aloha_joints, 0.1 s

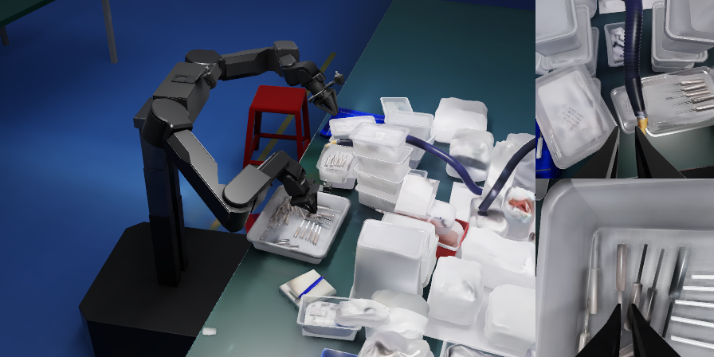R joints -67 38 81 -112 -111 -73 26, 574 -148 27, 44 15 -89, -8 -97 -21, 10. L joints 81 -45 -74 119 72 56 -69, 598 164 226, 64 -19 -75, -28 -96 0, 15. Torso joints 140. Base. Camera 733 -1752 1248, -16 81 -56, 98 19 0
[1.422, -0.782, -1.297, 2.084, 1.261, 0.972, -1.204, 0.15, -1.164, 0.670, 1.418, -1.947, -1.945, -1.268, 0.457, 0.10, 0.140, 0.000, 0.000, 0.000]

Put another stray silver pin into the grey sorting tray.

[1.422, -0.782, -1.297, 2.084, 1.261, 0.972, -1.204, 0.15, -1.172, 0.672, 1.419, -1.946, -1.945, -1.268, 0.454, 0.09, 0.140, 0.000, 0.000, 0.000]
